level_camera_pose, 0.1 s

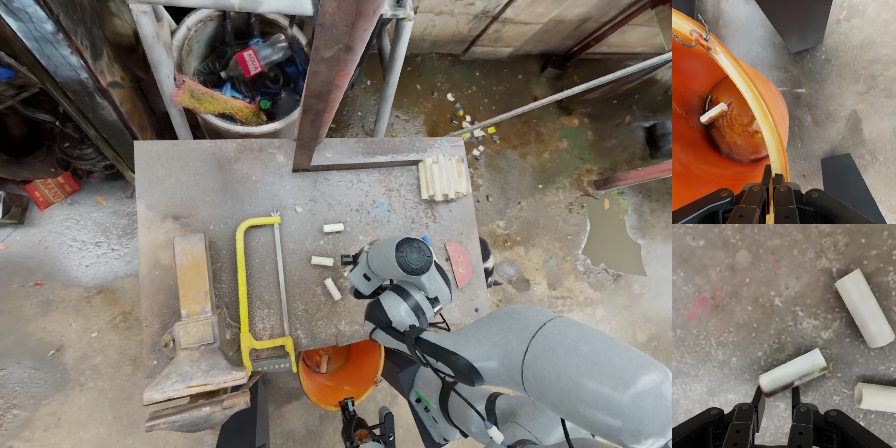R 260 857 17, 0 100 -1, -100 0 -1, 27. L 243 963 -410, -2 99 13, 9 13 -99, 5. Camera 876, 22 97 13, 97 -22 0
R565714254500600499400500499027 L561741147498599513509513401005

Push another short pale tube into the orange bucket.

R566712240500600500400500492026 L561741147498599513509514401000
